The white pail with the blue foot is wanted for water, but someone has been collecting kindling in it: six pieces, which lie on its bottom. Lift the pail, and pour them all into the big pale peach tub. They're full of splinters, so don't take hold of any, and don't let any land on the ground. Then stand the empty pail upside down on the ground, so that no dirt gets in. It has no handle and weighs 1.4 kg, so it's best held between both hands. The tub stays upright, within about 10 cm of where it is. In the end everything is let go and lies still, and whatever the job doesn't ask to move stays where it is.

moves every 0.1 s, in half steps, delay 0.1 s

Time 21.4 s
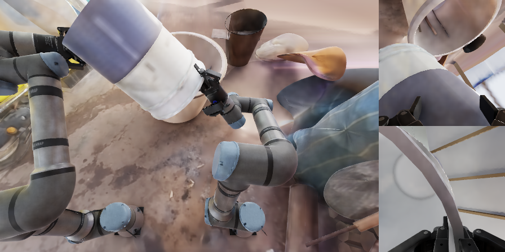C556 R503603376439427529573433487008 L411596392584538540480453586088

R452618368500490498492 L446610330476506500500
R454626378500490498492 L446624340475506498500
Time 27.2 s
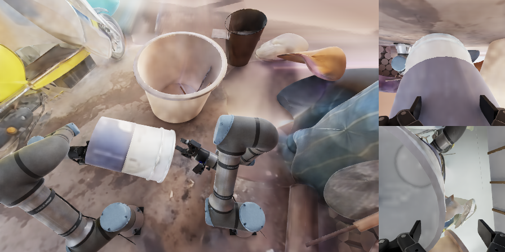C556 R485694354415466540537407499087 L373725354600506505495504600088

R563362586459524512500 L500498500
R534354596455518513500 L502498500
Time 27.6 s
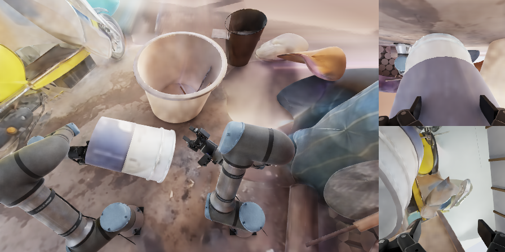C556 R492680363420469552541409509087 L373725354600506505495504600088

R479400576446504502500 L514478498
R468416559443502498500 L518472497500500502500
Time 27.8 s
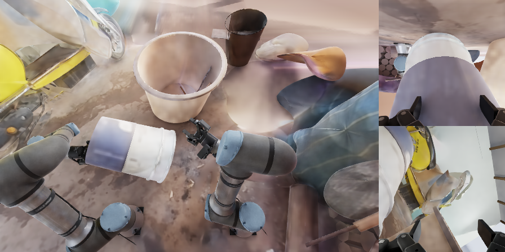C556 R492671370422475557543412521087 L374724353600506505495504600088

R461438536441500495500 L524464498
R458454516438498493500 L528458498
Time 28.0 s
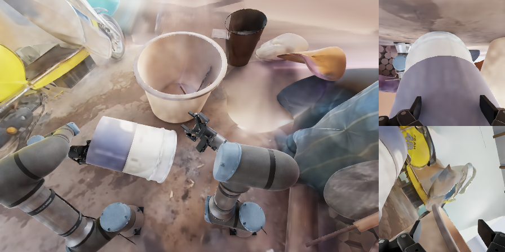C556 R490667373422481560543414528087 L375722353600506504495504600088

R455470499438496491500 L532454497501500504500
R455484484438494489500 L536450497
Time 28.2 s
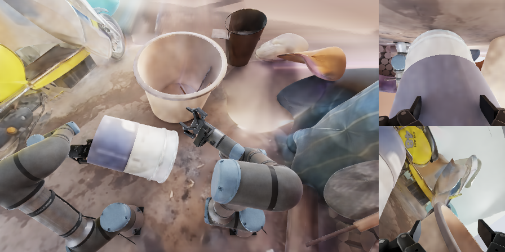C556 R488663374422489561542418539087 L376720353600507504495504600088

R456492474438494489493 L542446496501500506500
R457498470437492487493 L546444497
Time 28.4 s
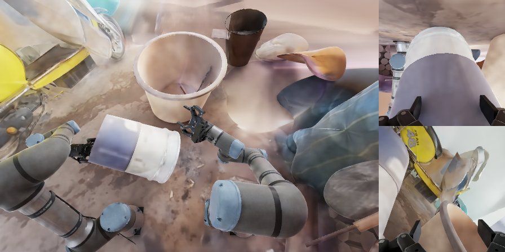C556 R485662373421502561539425553087 L379716353600508504495503600088

R460500463437492485487 L550442497
R462500461437492483487 L552442496501500506500
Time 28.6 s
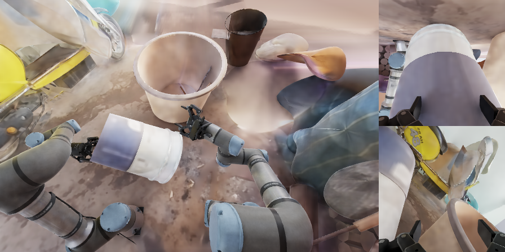C556 R483662372420509560537429560085 L381714353599509504495503600088

R463504453437492481484 L556442496
R464504447434490479487 L558442495499500506500
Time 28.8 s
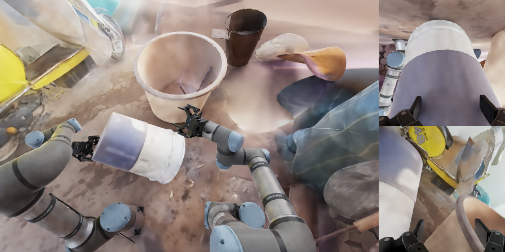C556 R480662370420522555533439572077 L385709353599510504495503600088

R462510437432488476484 L560444495
R461514431427486472487 L560446495499500506500
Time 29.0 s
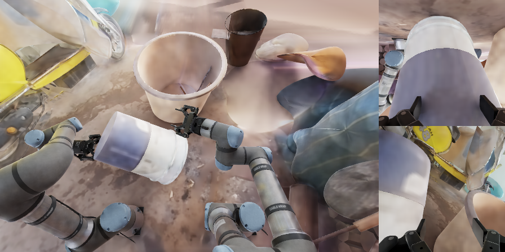C556 R478662368420530552530446578072 L388707352599511504495503600088

R460522423423484469485 L560450495
R461528417420480467488 L560452495
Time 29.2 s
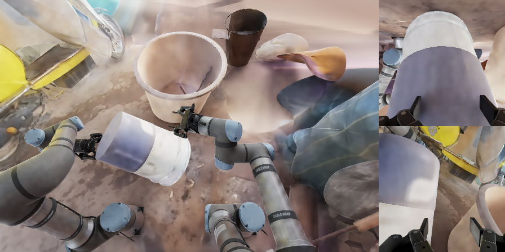C556 R475663363421544542524460588064 L392702352599513504495503600088

R464530418424480467492 L558456495501500504500
R466532424429480468495 L558460495501500504500
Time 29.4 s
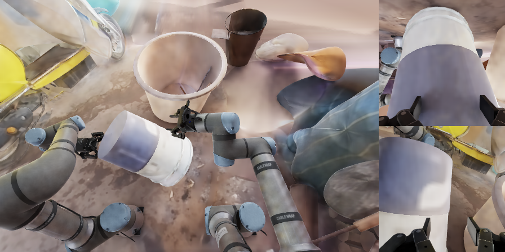C556 R473665358423556530518474595058 L396700352599513504495503600088

R472530435440482475500 L554464496
R476526447450484479500 L552468496501500506500
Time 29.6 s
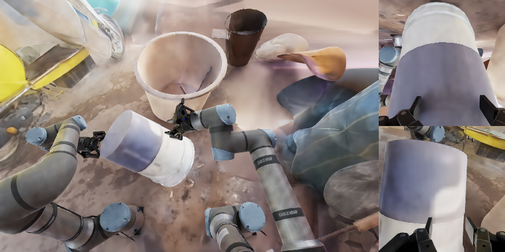C556 R471666355425562521514484598055 L398698351599514504495503600088

R485518464467490485500 L546472497
R493512479480494491500 L544474497
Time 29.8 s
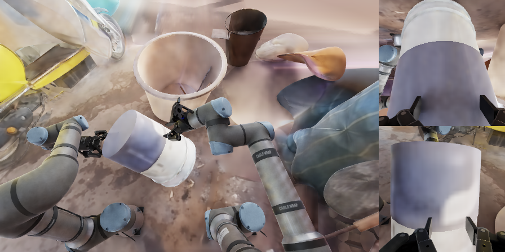C556 R470668351428568509509496599056 L402695351599515504495503600088

R502508488489496494500 L538478498
R509506495495498497500 L536480497
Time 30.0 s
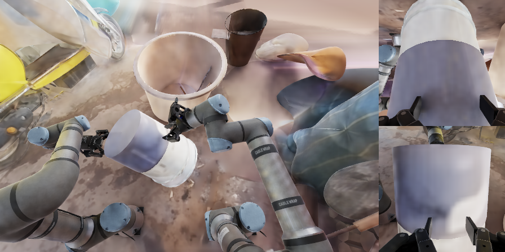C556 R469669350429570507508499600056 L404694351599516504495503600088

R516506498 L532484497500500502500
R520506499 L528486498
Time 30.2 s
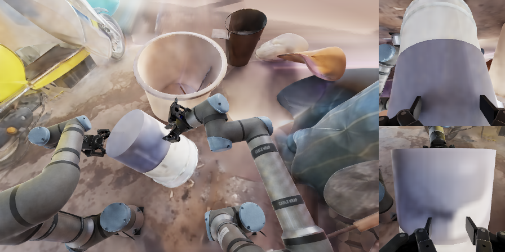C556 R470669349429570505508500600056 L407692351599516504495503600088

R524506498 L524488498
R526506498 L522490499
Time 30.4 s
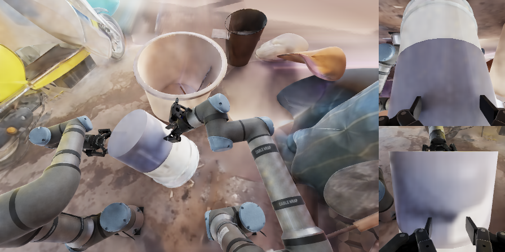C556 R471670349429571505508500600056 L409692350598517504495503600088

R526508498 L518492499500500502500
R526508498 L516492500
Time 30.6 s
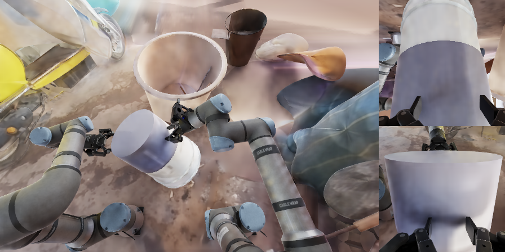C556 R473670349429571505508500600056 L410691350598517504495503600088

R530510498 L508494501
R534512497 L502496500
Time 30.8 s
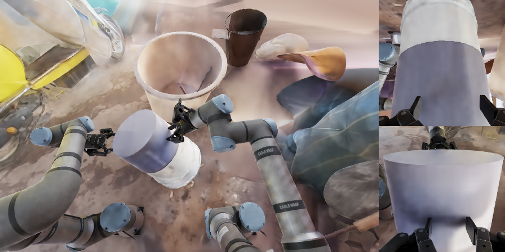C556 R474670349429571505508500600056 L411690350598517504495503600088

R548516497 L490496499
R558520495 L480496501
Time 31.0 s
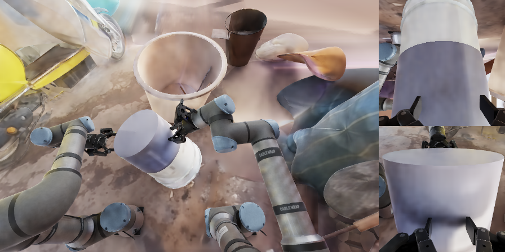C556 R477671349429571505508500600056 L411690350598518504495503600088

R576530495 L469494498
R588536493 L460494500
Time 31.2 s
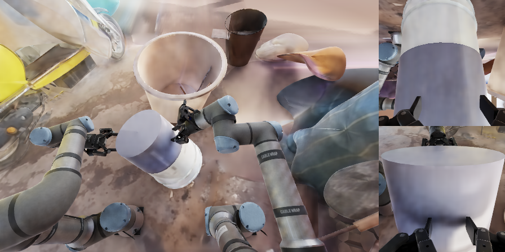C556 R479672349429571505508500600056 L410690350598518504495503600088

R604548493 L453492499
R614556491 L447492500
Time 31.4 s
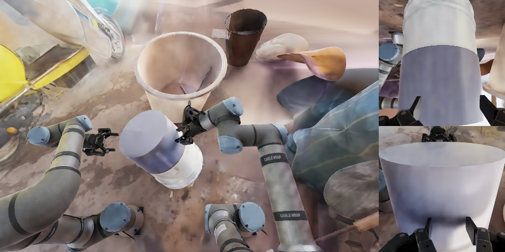C556 R486675348430571505508500600056 L408689350598518504495503600088

R618564491 L443490498
R620570488 L439490499
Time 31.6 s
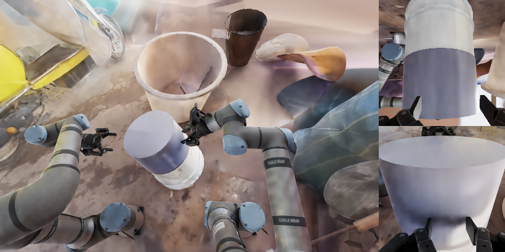C556 R493678348429571505508500600056 L405689350598518504495503600088

R614572489 L439490499
R605572488 L439490499
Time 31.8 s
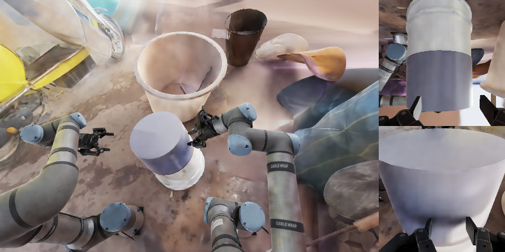C556 R500682347430571506508500600056 L401688350598518504495503600088

R592566490 L441492499
R579562490 L443492498
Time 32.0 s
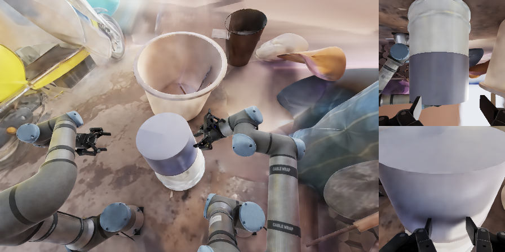C556 R507686347430571506508500600056 L398687350598518504495503600088

R568556492 L449494497
R558550493 L453494499
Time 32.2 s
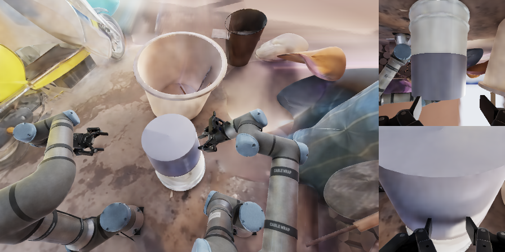C556 R510689346429571505508500600056 L395687350598518504495503600088

R552548494 L464496499
R548546495 L469496498
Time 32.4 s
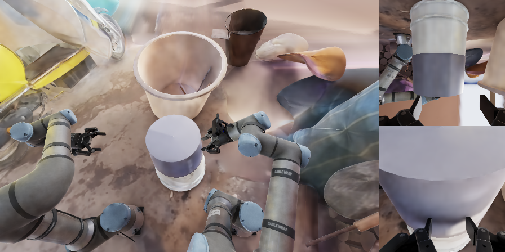C556 R515693346429571505508500600056 L392687349598518504495503600088

R536534497 L480498499
R524524498 L486500500
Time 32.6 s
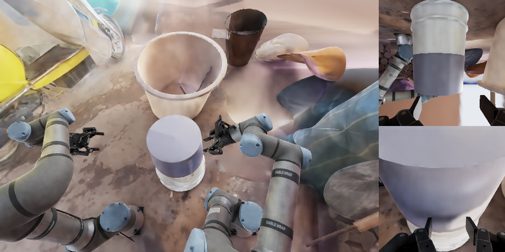C556 R517695346429571505508500600056 L390686349598518504495503600088

R514514498 L492500501
R508508499 L494500501
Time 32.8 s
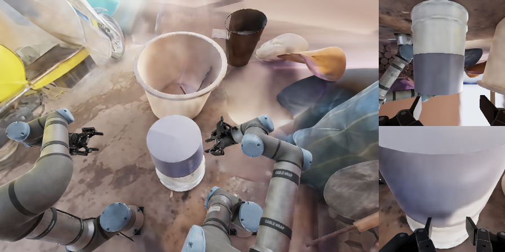C556 R519697346429571506508500600056 L390686349598518504495503600088

R504504499 L496500501
hold
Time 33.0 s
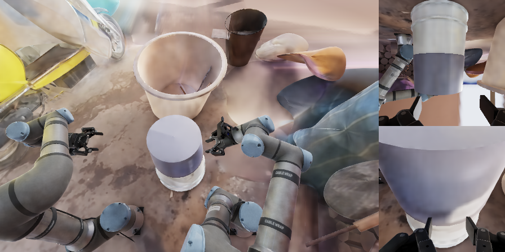C556 R519697345429571506508500600056 L390686349598518504495503600088

hold
hold
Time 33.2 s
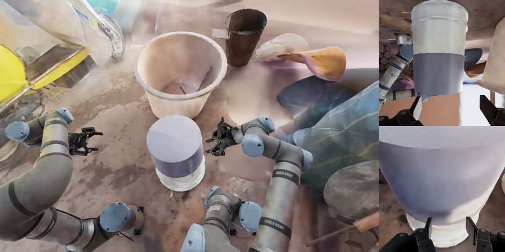C556 R519697345429571505508500600056 L390686349598518504495503600088

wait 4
R507490503500500500531
R515480506500500500531
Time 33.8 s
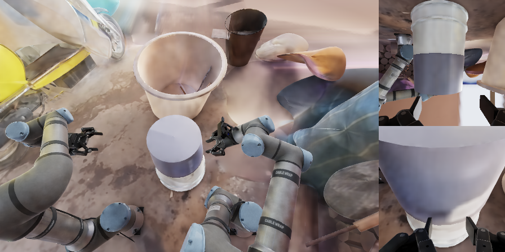C556 R519697345429571505508500600056 L389686349598518504495503600088

R530460512500500500531
R543442518500500500531
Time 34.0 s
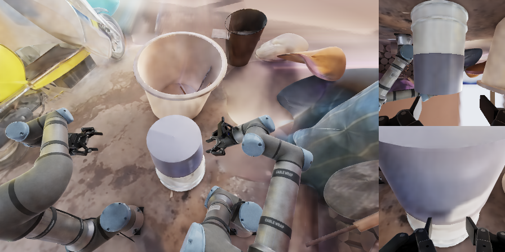C556 R520696346429570505508501600066 L389686349598518504495503600088

R554430522500500500522
R560422523500500500507
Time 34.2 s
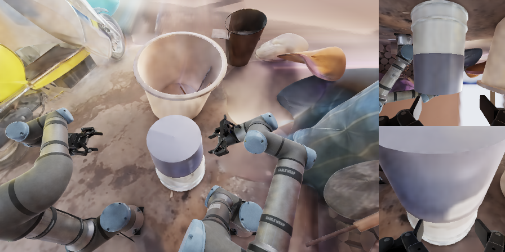C556 R523692347429570505508501600087 L389686349598518504495503600088

R556428522
R549436519
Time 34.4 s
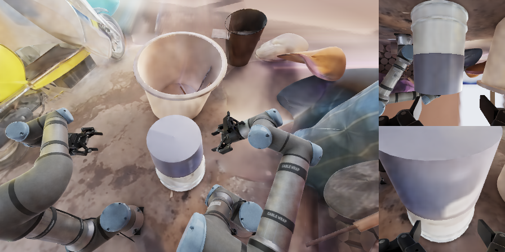C556 R526689348429570505508501600087 L389686349598518504495503600088

R534454513
R522470509
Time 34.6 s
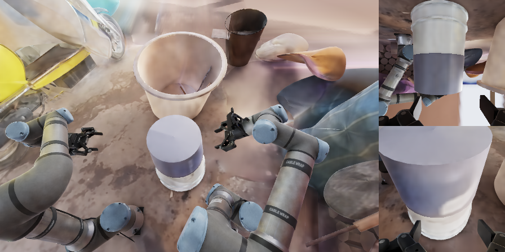C556 R529684349429570505508501600087 L389686349598518504495503600088

R513484506
R507492503
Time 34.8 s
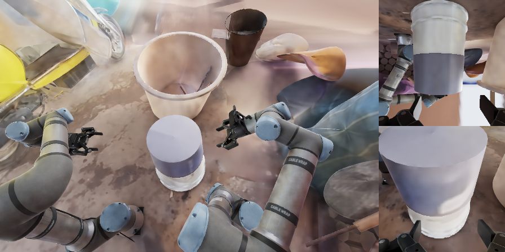C556 R530683350429570505508501600087 L389686349598518504495503600088

R504496501
hold
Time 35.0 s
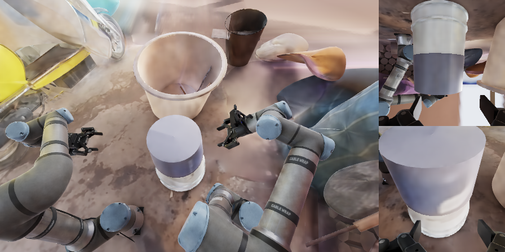C556 R531682350429570505508501600087 L389686349598518504495503600088

hold
hold
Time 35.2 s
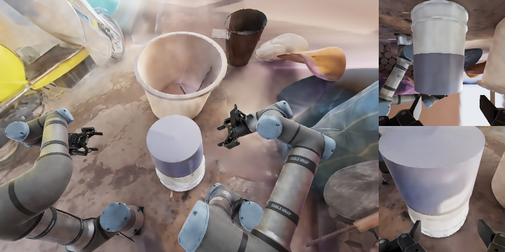C556 R531682350429571505508501600087 L389686349598518504495503600088

hold
hold
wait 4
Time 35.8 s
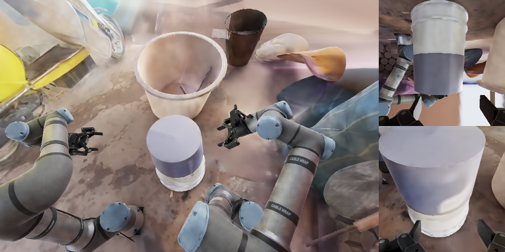C556 R531682350429571505508501600087 L389686349598518504495503600088

hold
hold
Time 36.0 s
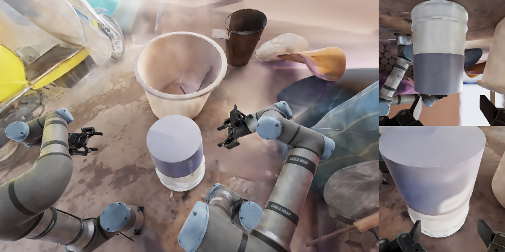C556 R531682350429570505508501600087 L389686349598518504495503600088

hold
hold
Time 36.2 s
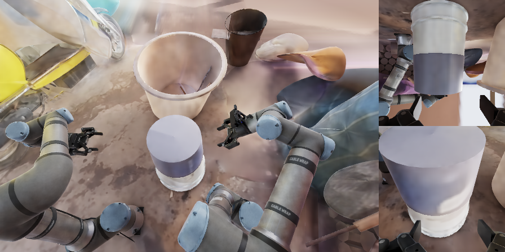C556 R531682350429570505508501600087 L389686349598518504495503600088

hold
hold
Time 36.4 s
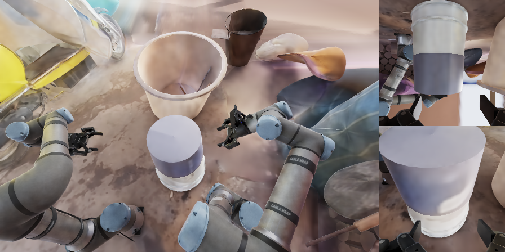C556 R531682350429570505508501600087 L389686349598518504495503600088

hold
hold
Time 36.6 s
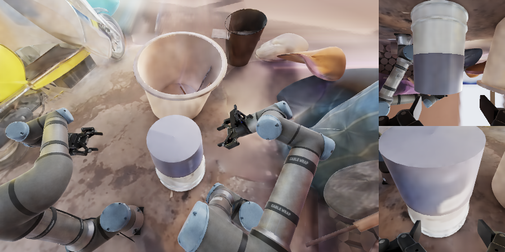C556 R531682350429570505508501600087 L389686349598518504495503600088

hold
hold
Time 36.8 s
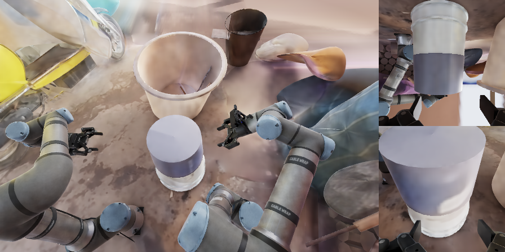C556 R531682350429570505508501600087 L389686349598518504495503600088

done
